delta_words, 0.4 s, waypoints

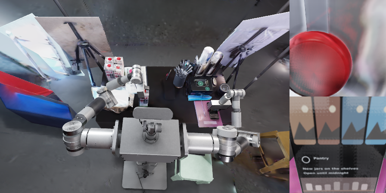R 615 1273 559, 0 100 1, 100 0 2, 74. L 6 1074 609, 14 99 0, 1 -1 -100, 63. Camera 1310, 2 88 48, 100 -2 0

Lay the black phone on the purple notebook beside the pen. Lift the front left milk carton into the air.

R down 8 near 2 tipaway 0 close 16 L left 2 up 1 away 2 tipaway 0 close 10
